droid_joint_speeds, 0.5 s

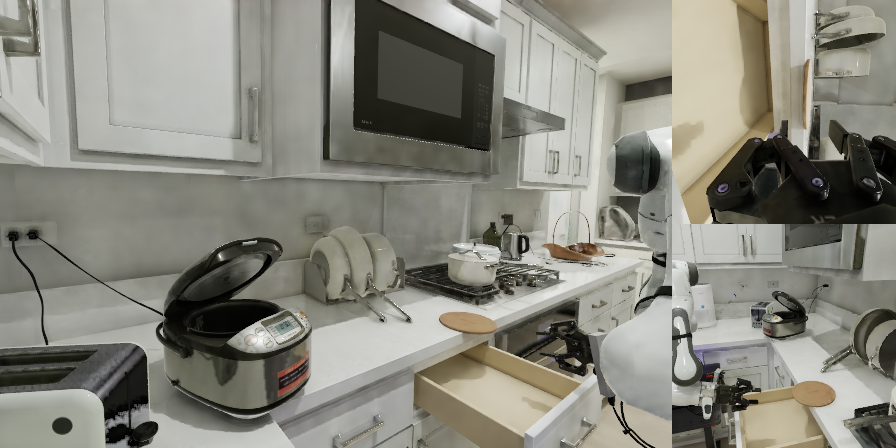R joints -64 19 -10 -138 102 107 -66, 357 -425 26, 97 0 -25, 25 -3 97, 50. Camera -2 572 431, 80 -60 -8, -60 -80 1

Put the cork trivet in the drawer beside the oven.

[0.12, 0.15, 0.11, 0.18, 0.26, 0.05, -0.02, 0.43]
